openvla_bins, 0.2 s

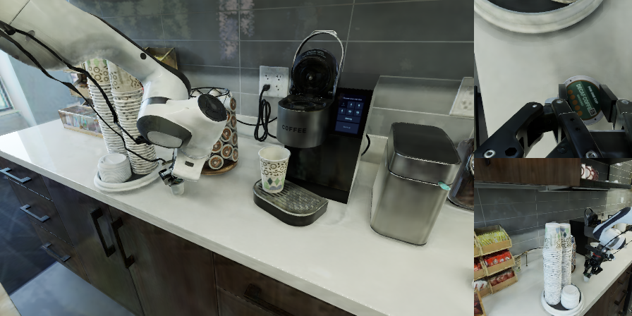R -188 67 761, -42 50 76, 71 -34 61, 38. Camera 460, -2 -88 -47

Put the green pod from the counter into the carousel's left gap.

127 108 119 129 125 117 0
